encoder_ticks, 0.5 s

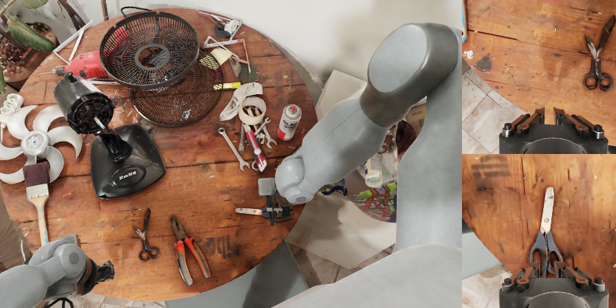R joints 51 64 -136 119 98 -22 10, 294 -205 36, 0 0 -100, 93 -36 0, 26. L joints 121 41 -45 -115 -140 24 -30, 307 299 80, 0 0 -100, -11 -99 0, 16. Camera 135 22 1075, 34 -15 -93, -41 -91 0
2624,2774,504,3406,3165,1795,2163,26,3428,2510,1540,736,456,2322,1708,16

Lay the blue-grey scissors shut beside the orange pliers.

2592,2801,500,3384,3175,1819,2174,26,3428,2510,1540,736,456,2322,1708,15
